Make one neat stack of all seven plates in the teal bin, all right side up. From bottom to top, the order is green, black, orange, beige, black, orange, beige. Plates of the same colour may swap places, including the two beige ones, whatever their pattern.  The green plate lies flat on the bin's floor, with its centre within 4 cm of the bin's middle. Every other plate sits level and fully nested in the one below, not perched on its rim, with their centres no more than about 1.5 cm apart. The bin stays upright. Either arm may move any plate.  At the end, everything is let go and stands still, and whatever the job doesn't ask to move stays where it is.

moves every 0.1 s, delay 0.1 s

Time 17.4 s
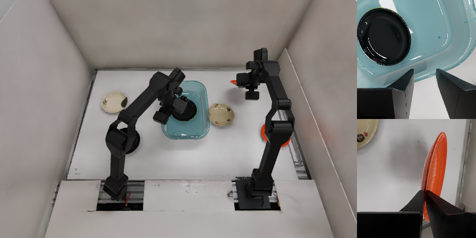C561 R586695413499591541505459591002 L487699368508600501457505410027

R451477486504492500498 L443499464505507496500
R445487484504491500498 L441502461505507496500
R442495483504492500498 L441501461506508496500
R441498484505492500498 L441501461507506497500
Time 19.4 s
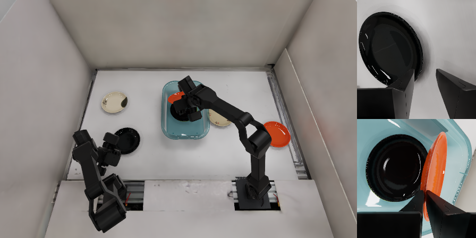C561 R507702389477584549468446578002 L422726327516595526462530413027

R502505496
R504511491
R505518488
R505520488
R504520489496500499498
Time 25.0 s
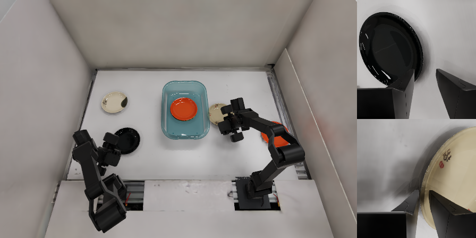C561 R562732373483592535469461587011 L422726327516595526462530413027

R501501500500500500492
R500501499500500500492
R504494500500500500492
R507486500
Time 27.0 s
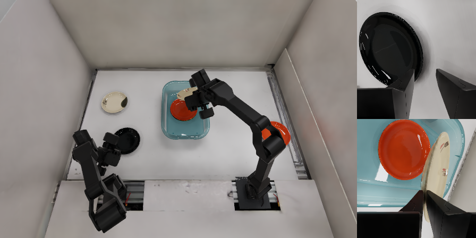C561 R513692387476584548468447578003 L422726327516595526462530413027

R475524508
R487520504
R497510502
R499503502
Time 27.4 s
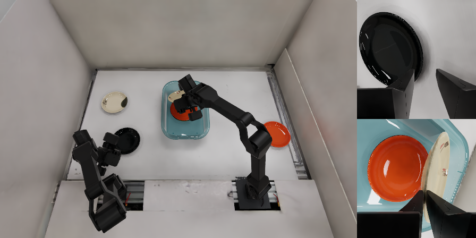C561 R507700389477585548469447579003 L422726327516595526462530413027

hold
R500498501
R500498501
hold
R502505496 L501502501
R504512491 L501504503
R505518489 L502507504
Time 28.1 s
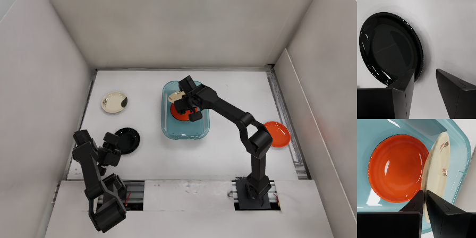C561 R508702388477584548469446578003 L422726327516595526461531413027

R505520489 L502510505
R505520489496500499498 L502512506
R505519490493500498498 L502513506
R504518492490500497498 L502512505
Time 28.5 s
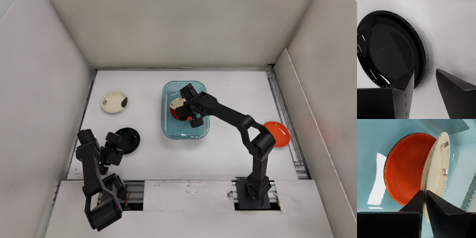C561 R510709384478586546468449580003 L423730330516595526461531413027

R502519492488500496498 L502510504
R503520492487500494498 L502509503
R503519493487500494497 L501508502
R502520493487500495497 L501507502500500500493
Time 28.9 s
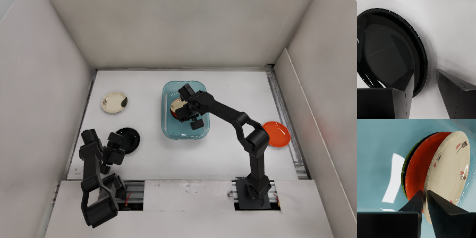C561 R511717381484594530465466587005 L423735331516595526461531413027

R502520495488500496496 L501506502500500500493
R502516496490500496495 L501505502
R501515496491500496494 L501504502
R501512497492500497494 L501504501
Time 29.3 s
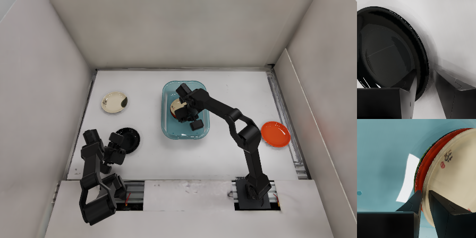C561 R511723380489598519464479591007 L424736332516595526461531413021

R501509498494500498493 L500503500
R501506499496500499493 L500502500499500500495
R501504499 L500501500499500500495
R501503499499500499515 L500500500500500500485
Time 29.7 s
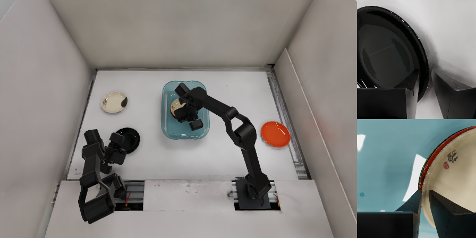C561 R511725380491599512464485592008 L424737332516595526461530413014

R501503499500500499515 L500501500500500500488
R500503499500500500514 L500500500500500500493
L500501499500500500493
R500492499500500500504 L501493500500500499493
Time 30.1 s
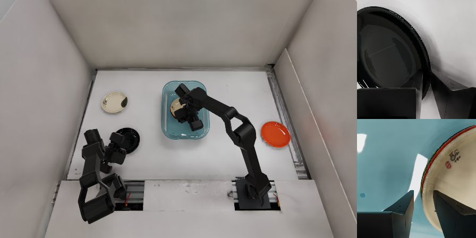C561 R511726380491599511464486592023 L424737333516595526461531413008

R502484499500500500505 L501484501
R506471498 L501467504
R510462496 L502456505
R522461491 L502444504501498501500
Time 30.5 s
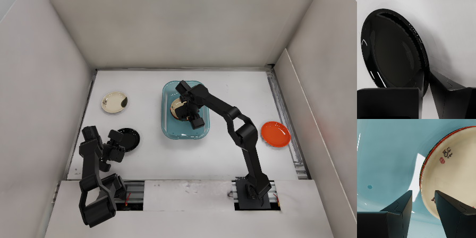C561 R514716379491599511464486592026 L425726333517595525462530413003

R532464487 L502437504501497501500
R545473483501501500500 L510440507502497500500
R552480480502502501500 L517444512503498500500
R559489478504509502500 L528456518503503499500
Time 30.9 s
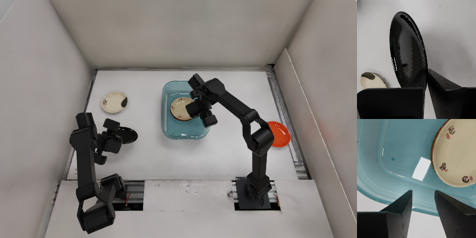C561 R527705373491599512465485592026 L427706336515595527464531412002

R563495476505516502500 L534465524503508500499
R565500476506516502500 L546478531503510499499
R566502476506513501500 L553484536504509498499
R566504476507513500500 L557492539505503498499
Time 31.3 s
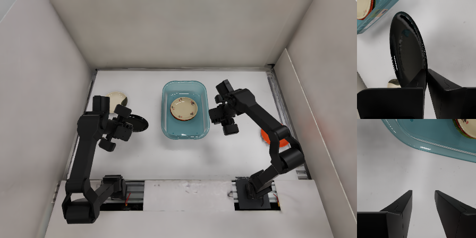C561 R553702364491597521483478596026 L443694346519594529456534417002

R566504475507515500500 L558496541505498498499
R564506476507520500500 L559499541505494497499
R562506477507525500500 L559499541505492496499
R559508478506533499500 L559500541504495497499
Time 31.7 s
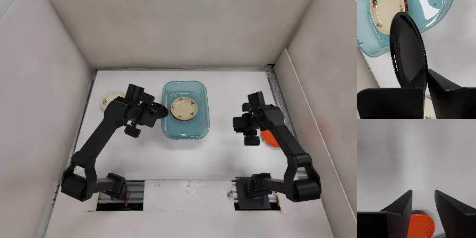C561 R579704355497595531506469595026 L466693362520591535459541418002

R558510478505538499500 L558501541504498497499
R558516478504529498500 L558504541503498497499
R559521478503518498500 L558508540503495497499
R547526482501508498500 L551512535502495498499
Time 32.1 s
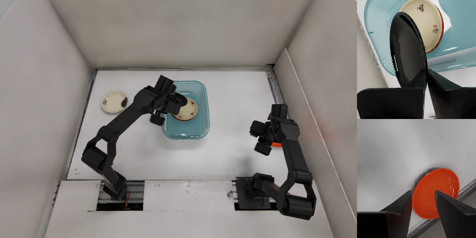C561 R603708346514593535544463582026 L490696378522589540465545418002

R534527487 L544517531501497499499
R518525493 L528517520
R509522496 L514517511
R502512499 L505508504
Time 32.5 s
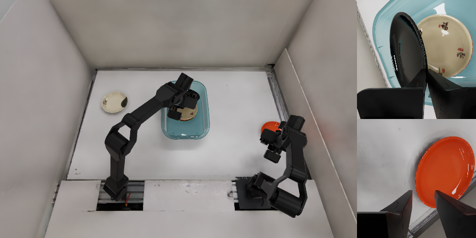C561 R615718342517592535547462579026 L505703388521589541468546417002

R501504500 L502502502
L501498500
L501498500
hold
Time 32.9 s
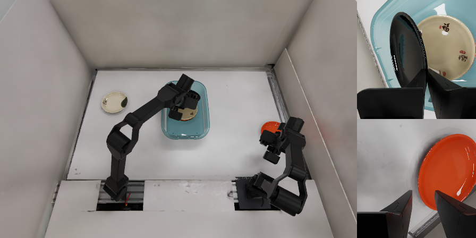C561 R616720342517592535547462579026 L505705389521589541468546417002

hold
hold
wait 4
R501502500 L498506496
R501504500 L496512491
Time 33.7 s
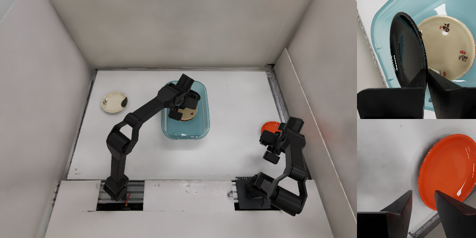C561 R616720342516592535547461579026 L505705389521588542468547417002

R502508502 L495518488
R502511503 L495521487
R503513503 L495521488496500501499
R503513503 L495519490493500503499
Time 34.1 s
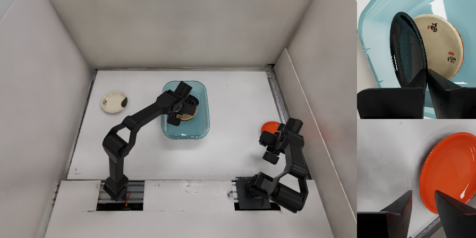C561 R617724343516592535547462579026 L503713384520589541468545417002

R502512504 L497519491490500504499
R503510504 L498520491488500505499
R502508503500500500496 L497522492486500505499
R502508502 L496521493486500505499
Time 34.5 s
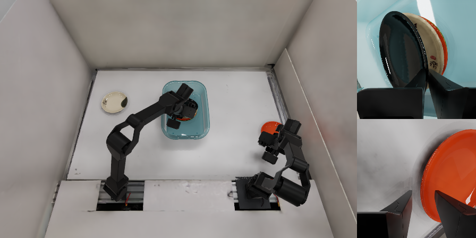C561 R617728344516592535547461579026 L502718381516594529466533412002

R502507502500500500494 L497519494487500505498
R501506502 L498519495488500505497
R501504502 L498517496490500504497
R501503502 L498515496491500503496
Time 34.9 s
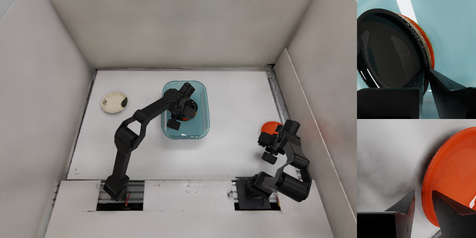C561 R618731345516592535547461579020 L501725378510599513465516408005

R501503501 L498512497492500503496
R500502501 L499509499494500502496
R500501501500500500495 L499506499496500501495
R501500501500500500495 L499504499
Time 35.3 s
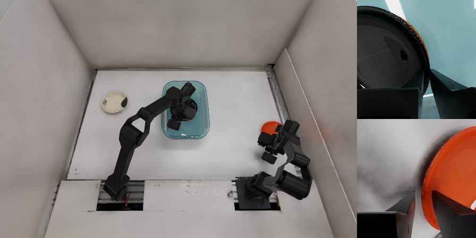C561 R618732345516592535547461579018 L501728378507600505465507407006

R501501500500500500484 L499503499499500501517
R500501500500500500488 L498503499499500501517
R499501500500500500493 L498503499500500501515
R500501499500500500493 L499502499
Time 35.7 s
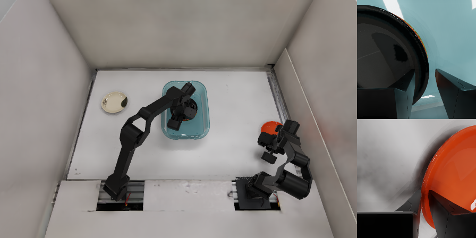C561 R618732345516592536547461579008 L501729377507600503465505407024

R500493500500500500493 L499496500500500500505
R501484501 L499490500500500500506
R503467504 L495481500
R503457505 L492475500
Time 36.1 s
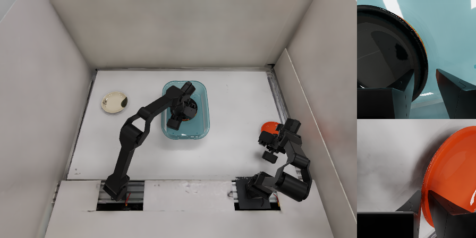C561 R618726346516592535547462579005 L500726377507600503465505407027

R501445504501500499495 L483471501
R497440503 L477471502
R484444507501499499500 L468475503
R472450512502498499500 L464479503
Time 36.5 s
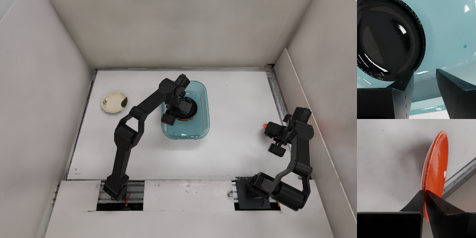C561 R617707347516592535546461580002 L493716378507600504465506406027

R458463519503489499500 L457484504502496500500
R449472522503481499499 L452487504504492499500
R441483525504473499499 L448492505505485498500
R438489526504469499499 L446494506505480498500
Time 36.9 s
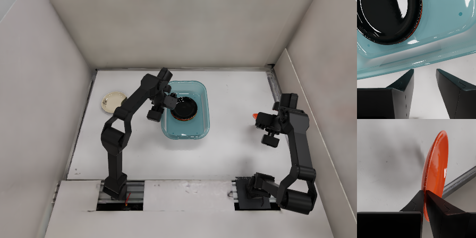C561 R596693355509591541526458587002 L473709380508599508475510404027

R436495527504472499499 L446497506505483499500
R434496528505476499499 L446499506506489499500
R433498528505482500499 L445501506507492500500
R434498528505483501499 L446503506507492501500
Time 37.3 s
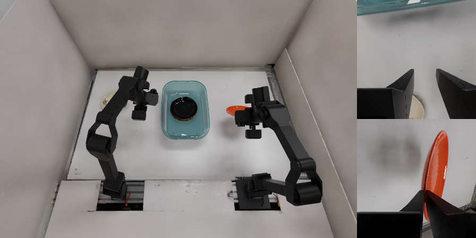C561 R573692363495589546497454589002 L453708383507598517493517402027

R434498528505483501499 L445505505507488501500
R434498528505482501499 L446506505507485501500
R434499528504482501499 L447511505505485501500
R434499528504483502499 L448513506505487501500
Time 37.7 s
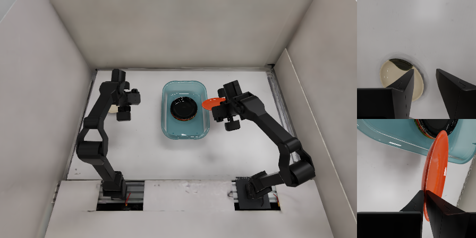C561 R543693375481586547473449582002 L429710386502596527512527405027

R434500527503488502499 L455519504503492501500
R434501527503493502499 L461524504502496501500
R441502524502498502499 L473528503
R448504522 L482530502
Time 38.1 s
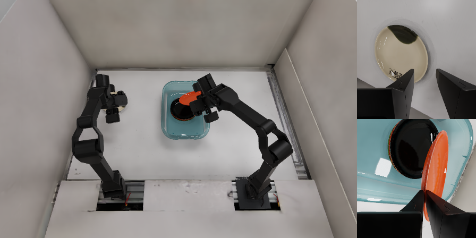C561 R520694384474584547464447577002 L414717387498595531519530407027

R465506516 L492524501
R478508510 L497517500
R491505505 L499508499
R497500502 L500503500
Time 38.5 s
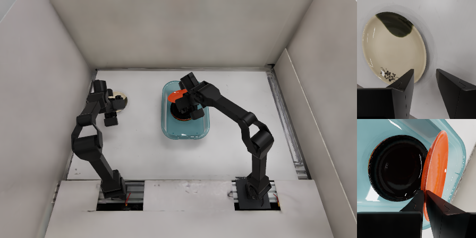C561 R508698389474585547465447577002 L411726388498595531520530407027

R499497501
R500497501
R500497501
R499497501
R500498501
hold
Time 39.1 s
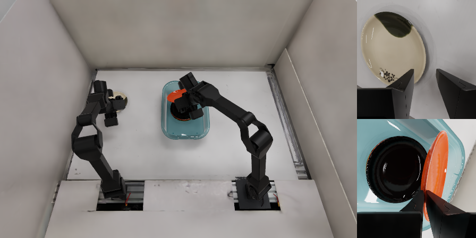C561 R507698389474584547465446577002 L411726388498595531520530407027

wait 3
R502506496 L500501501
R504511492 L500504501
R506517490 L500506503
R507519490 L499511503
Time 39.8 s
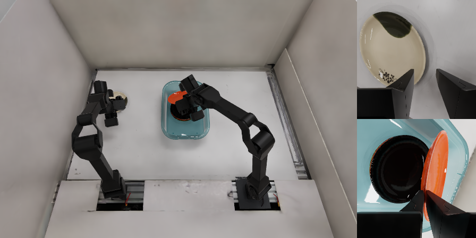C561 R508700387474584547465446577002 L411727388498595531520530407027

R506519489498500499499 L499512505
R504518490496500498499 L499512505
R504518491493500497499 L499511505
R504521491490500495499 L499510504
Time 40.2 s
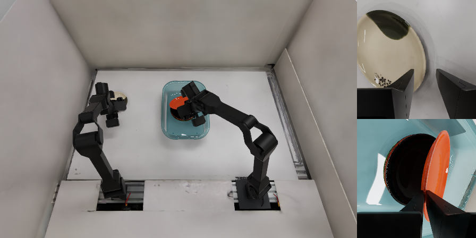C561 R510707384475586545464449578002 L410732390498595531519530407027

R504522491488499494499 L499508504501500500496
R504521492487500495498 L499507504
R503522493488500495498 L499506503500501500495
R502520495489500495497 L499505503
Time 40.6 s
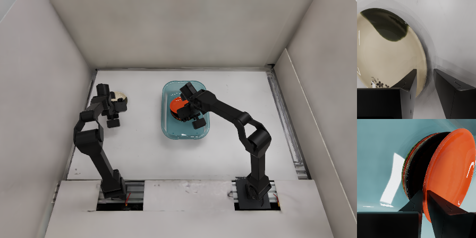C561 R512715381481593531461464585004 L410735391498595531519531407021

R502518496490500495497 L500504502
R502515497492500496496 L500504502
R502512498494500497496 L499503502
R501509498495500498496 L500502501
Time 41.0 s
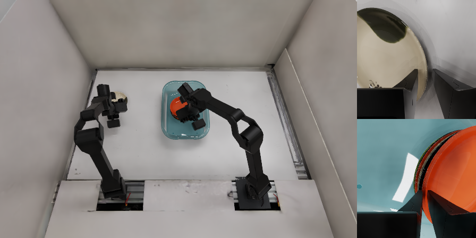C561 R512721380487597520459477588005 L410737392499595531518531407018

R500505499496500499496 L499499501501499500496
R501503499 L500500500
R501502499499500499518 L500500501500500500483
R501502500500500500518 L500500501500500500489
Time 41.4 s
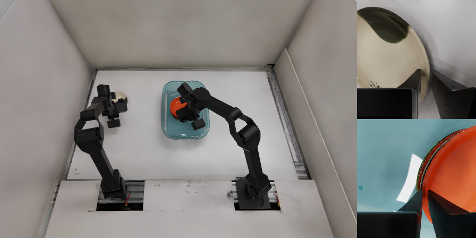C561 R512723380488598516459481589005 L410737392498595532519531407010

R501503499500500500516 L500501500500500500492
R501502499 L499501499500500500493
R500495500500500500504 L500493500499500500493
R500491500500500500505 L499482502
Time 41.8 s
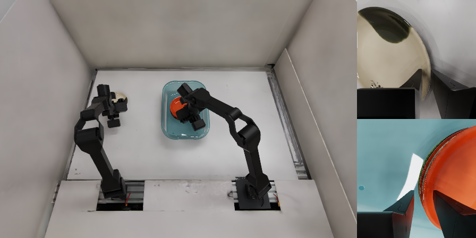C561 R512723380488598516459481589023 L410737392498595532519531407008

R500483499 L499465504
R500477499 L499452505
R500470500 L501439503502500500495
R500465500 L505433501
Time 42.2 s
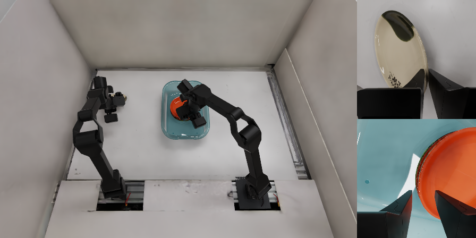C561 R512716380489598515459481589027 L410723393499595531519530407003

R505466499 L516439500502501501500
R508468498501499500500 L526448499503503501500
R517473497502499501500 L544462498503510500500
R524477495503500502500 L557470498504516500499
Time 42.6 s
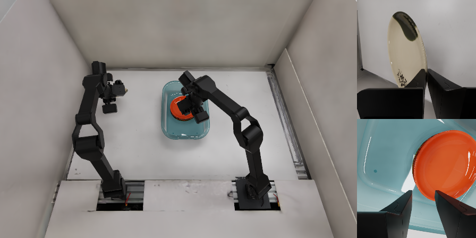C561 R515701379488598517459480589027 L420699393499594533514533407002

R534482494504503502500 L568482499505518500499
R540487494505505502500 L573491498506518500499
R544491493507505503500 L574497498505517500499
R547493493508504504500 L575498498505517499499
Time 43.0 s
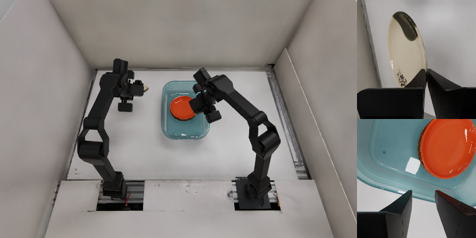C561 R531695376486596524464472589027 L449695392509592538489539408002

R549496492508506503500 L575499498506522499499
R550498493508509502500 L576500498506527499499
R547499493507512501500 L575502498504524499499
R545500493506512501500 L575502498503518498499
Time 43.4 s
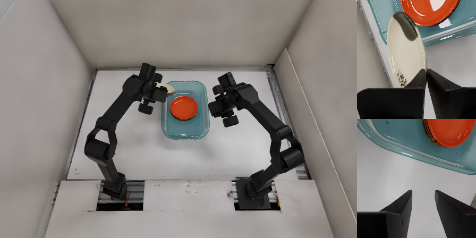C561 R551693373486592536475462589027 L479696391523589539461544419002

R538501493504508501500 L568506498502509498499
R531500495503503500500 L561508498502504498499
R520500497 L541510500
R514500497 L524511500
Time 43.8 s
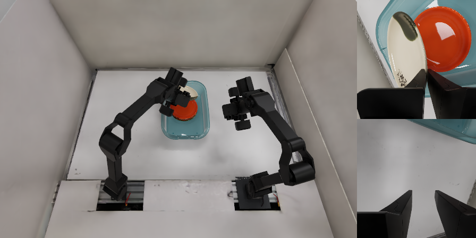C561 R563693371488591540482458589027 L501699389528588538455546424002

R506501498 L508507501
R502501499 L503502501
L501498501
L501498501
